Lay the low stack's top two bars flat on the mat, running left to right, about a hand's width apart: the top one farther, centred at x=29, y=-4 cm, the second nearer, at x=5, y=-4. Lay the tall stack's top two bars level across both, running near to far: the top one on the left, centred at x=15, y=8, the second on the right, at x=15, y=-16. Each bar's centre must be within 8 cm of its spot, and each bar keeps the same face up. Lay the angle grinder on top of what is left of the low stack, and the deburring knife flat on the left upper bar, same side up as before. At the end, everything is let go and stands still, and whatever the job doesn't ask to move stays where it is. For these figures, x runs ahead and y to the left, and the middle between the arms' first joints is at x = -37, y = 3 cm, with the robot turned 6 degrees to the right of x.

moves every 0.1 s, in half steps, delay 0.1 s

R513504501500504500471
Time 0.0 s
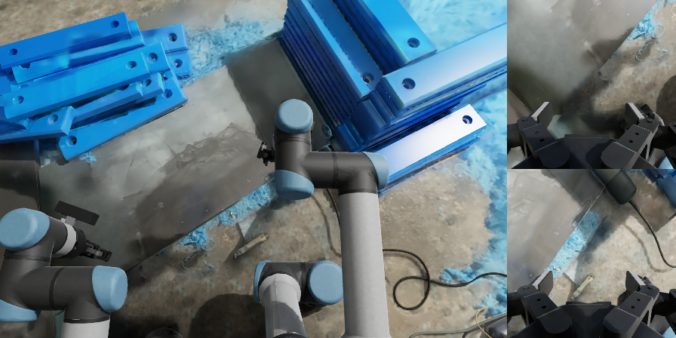C571 R522730331500600498594499467085 L396729276500600498595500467085

R525506501500506500471
R560516503500516500471
R584522502500522500486
R622534504500534500500
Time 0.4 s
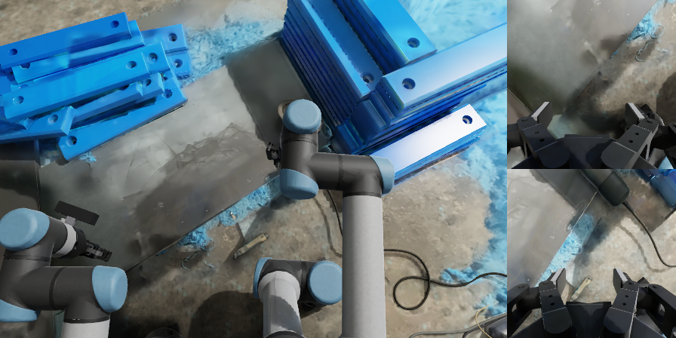C571 R526730332500600498593499464056 L396729276500600498595500467085

R638538504502538500500
R653542505502542500500
R650540504500540500500
R650542504500540500500
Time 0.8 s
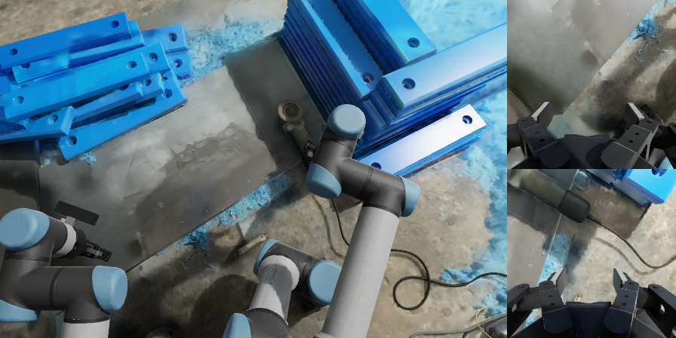C571 R554737334500600499580500440056 L396729276500600498595500467085

R650542504500540500500
R651548506500540500500
R649552506500540500500
R638568513500536502500
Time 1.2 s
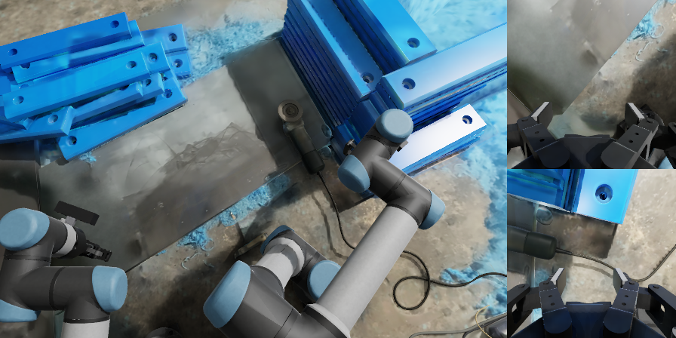C571 R582744335500600500562500422056 L396729276500600498595500467085

R631580516500532502500
R598590519498520502500
R574590519498514500500
R538570514498506500500
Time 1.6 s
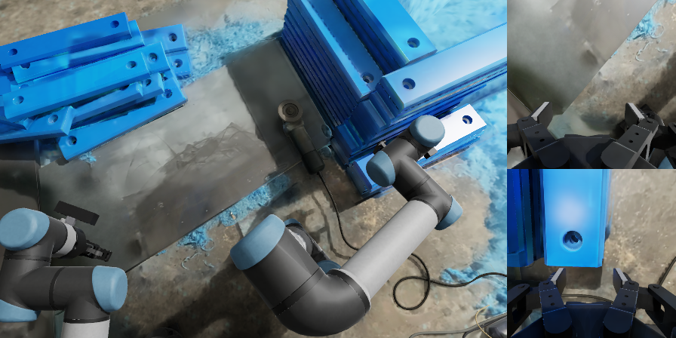C571 R604758339500600501548500412056 L396729276500600498595500467085

R523552509
R506526501
R502516498
R497506497
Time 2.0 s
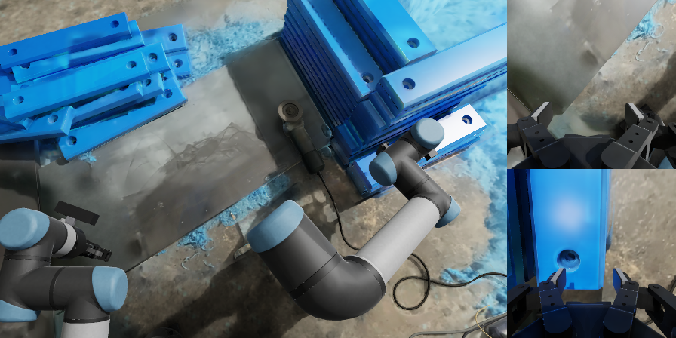C571 R609765341501600500546500411056 L396729276500600498595500467085

R497506497
R497506497
R497506497
R497504497
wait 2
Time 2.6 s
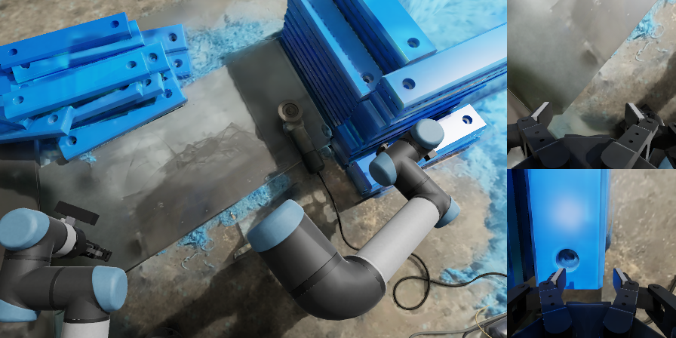C571 R608766341500600500546500411056 L396729276500600498595500467085

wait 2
R504514501
R509528502
R511544502500502502500
R511552502
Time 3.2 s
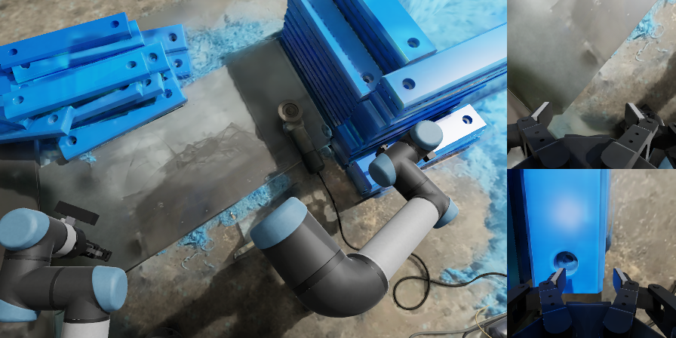C571 R609768341500600500546500411056 L396729276500600498595500467085

R506548501
R502540502
R500528500
R500522502
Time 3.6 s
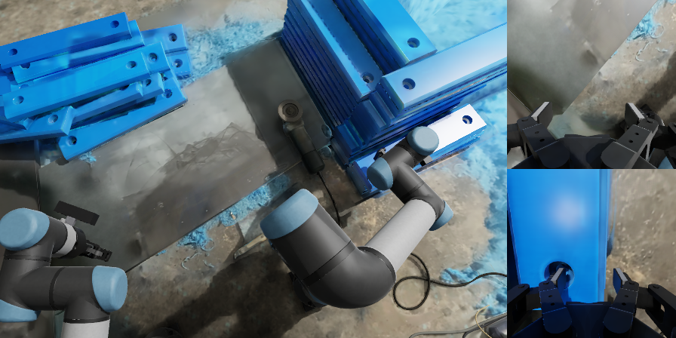C571 R610777341499600500545500411056 L396729276500600498595500467085

R500512502
R500506502
hold
hold
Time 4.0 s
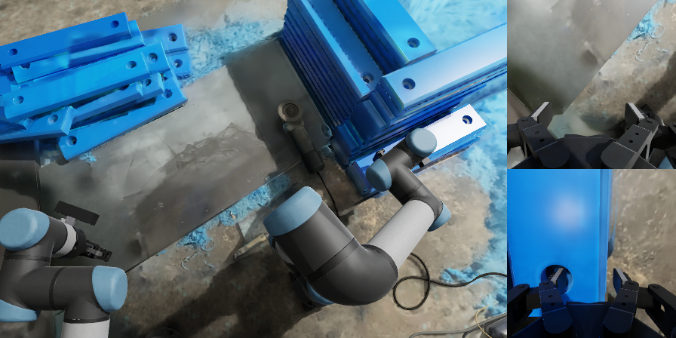C571 R610779341499600500545500411056 L396729276500600498595500467085

hold
R500500500500500500460
R498498500500500500460
R498494500500500500460
R500492500500500500460
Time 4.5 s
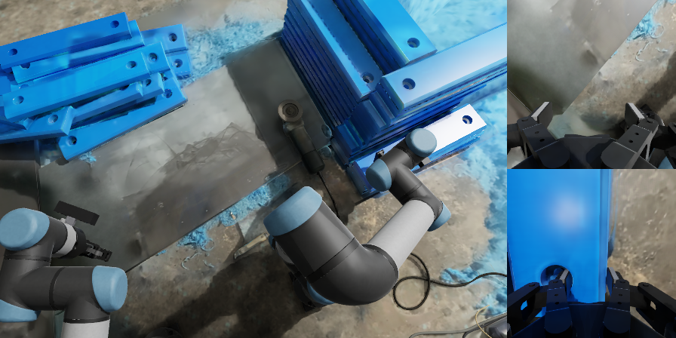C571 R610779341499600500545500411039 L396729276500600498595500467085

R502482500502498500463
R504476499502498498463
R515478486502494498463
R525486474500492498490
